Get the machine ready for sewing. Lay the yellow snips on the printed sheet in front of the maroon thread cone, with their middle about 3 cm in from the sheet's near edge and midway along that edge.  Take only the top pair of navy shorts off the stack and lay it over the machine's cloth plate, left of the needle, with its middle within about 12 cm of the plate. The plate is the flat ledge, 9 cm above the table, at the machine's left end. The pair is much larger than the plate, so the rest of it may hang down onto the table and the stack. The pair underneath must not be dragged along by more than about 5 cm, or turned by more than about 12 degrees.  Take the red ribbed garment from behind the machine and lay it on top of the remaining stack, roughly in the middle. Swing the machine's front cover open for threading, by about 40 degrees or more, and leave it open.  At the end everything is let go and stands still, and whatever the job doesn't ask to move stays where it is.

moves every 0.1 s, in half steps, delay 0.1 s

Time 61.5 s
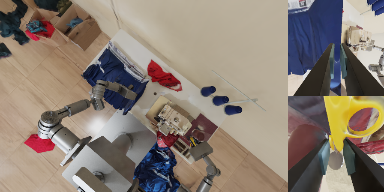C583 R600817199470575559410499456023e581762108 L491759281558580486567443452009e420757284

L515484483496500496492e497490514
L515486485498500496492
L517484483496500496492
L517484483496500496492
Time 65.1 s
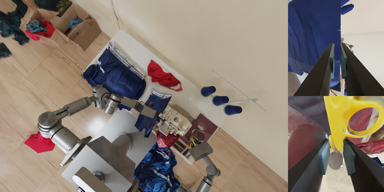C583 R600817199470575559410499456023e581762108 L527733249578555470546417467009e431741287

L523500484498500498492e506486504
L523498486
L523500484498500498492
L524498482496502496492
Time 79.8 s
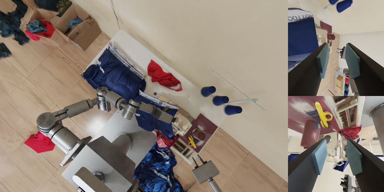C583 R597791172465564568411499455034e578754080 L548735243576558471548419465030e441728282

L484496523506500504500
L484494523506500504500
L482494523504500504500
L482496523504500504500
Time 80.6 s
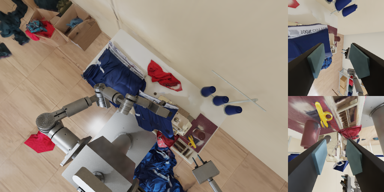C583 R597791172465564568411499455034e578754080 L541734252572565474553425459054e439724286

L486502525508502503500
L486502523508504503500
L484502525508504505500
L491500517506502502500
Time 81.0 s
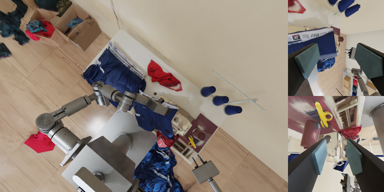C583 R597791172465564568411499455034e578754080 L537735257569569476554430453065e437722289

L493502515508504503500e500502498
L488506521512508503500e500502500
L488506521512508501500
L488506523514508501500
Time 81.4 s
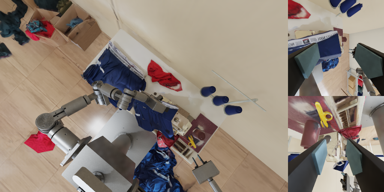C583 R597791172465564568411499455034e578754080 L535735261567571478553434447065e437721289

L490506519510508503500
L490508519510508503500
L490510523512508503500
L490510525512508503500
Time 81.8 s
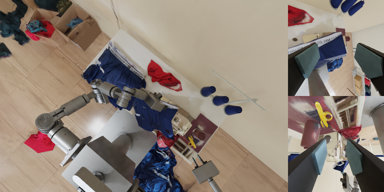C583 R597791172465564568411499455034e578754080 L533737265564574480550440438065e435720291

L488510525514508501500e498508500
L490510521512508501500e500510498
L493510517510508503500
L490510521512508503500
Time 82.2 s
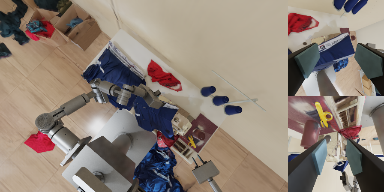C583 R597791172465564568411499455034e578754080 L531740271562577484547447430065e434720292

L488512523512508503500
L488512523512508503500
L492510521512508501500
L492510521512508501500e500512498
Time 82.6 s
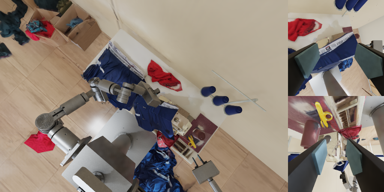C583 R597791172465564568411499455034e578754080 L529742275560579487543454422065e433720294

L490512523512508503500e500512496
L490512521510508503500
L488512523512508503500
L490510521512508503500
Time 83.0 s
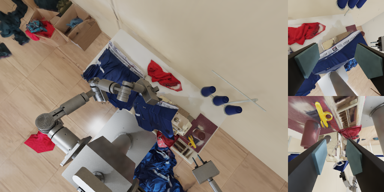C583 R597791172465564568411499455034e578754080 L526744280557581491538463415065e432721294

L490510521512508501500
L490512523512508501500e498512500
L490514523512508503500e500514496
L490512521512508503500
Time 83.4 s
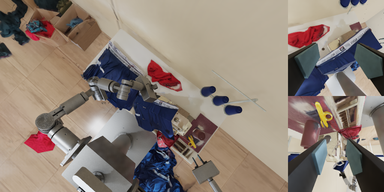C583 R597791172465564568411499455034e578754080 L524747285556583495534471411065e431721295

L490510519510508503500
L490510521510508503500
L490512523512508503500
L490512523514508501500e496514500
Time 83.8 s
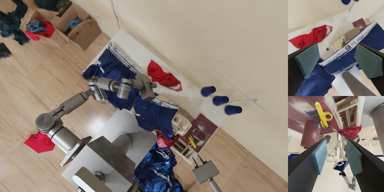C583 R597791172465564568411499455034e578754080 L522749289554584498529479407065e430722296

L490512525514510501500e498516498
L490512519510508503500
L490510519510506503500
L490512521512508503500
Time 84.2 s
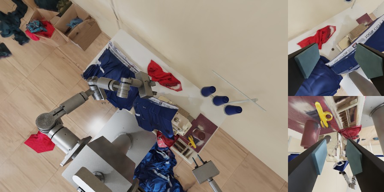C583 R597791172465564568411499455034e578754080 L520752294552585503523489403065e429724297

L490514523514510503500
L490512525514510503500e496516498
L490510521510506503500e498520494
L493514515510506501500
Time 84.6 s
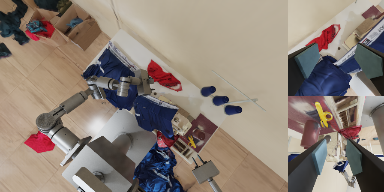C583 R597791172465564568411499455034e578754080 L517754300550586508517499401065e427726298

L492516519512510501500
L490518521514510503500
L490516523514510503500
L495512516510508503500e500516494
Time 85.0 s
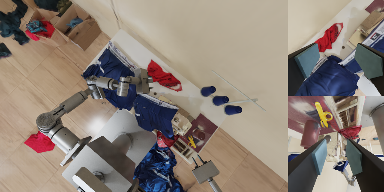C583 R597791172465564568411499455034e578754080 L516757303550586512510508401065e426728298

L495514516510506503500e503520490
L497518516512508503500
L494520520514510503500
L492520519514510503500
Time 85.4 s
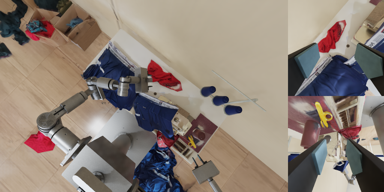C583 R597791172465564568411499455034e578754080 L515760307549585517504517401065e425731298

L495514514508506501500
L497514512508506503500e501522490
L497520514510508503500e501524488
L499526512508508503500
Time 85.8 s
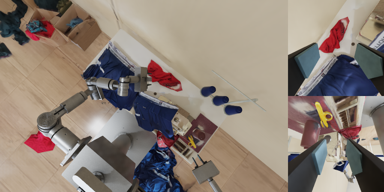C583 R597791172465564568411499455034e578754080 L514763310549585520498525403065e423734298

L497526516508508503500
L497524516508508503500
L495522516508506503500
L497522514508506503500e499520492
